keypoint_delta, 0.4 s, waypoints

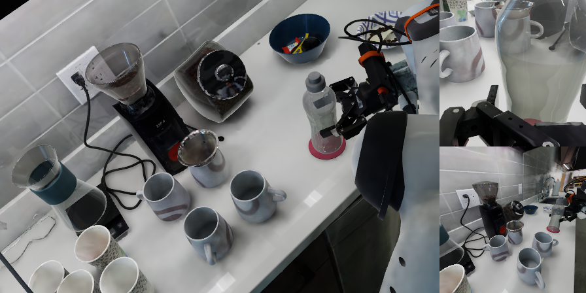R -12 752 641, -95 30 -1, -1 1 100, 88. Camera 846, -25 75 62, 95 31 0

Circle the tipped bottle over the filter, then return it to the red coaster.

R498500495499502498501500507
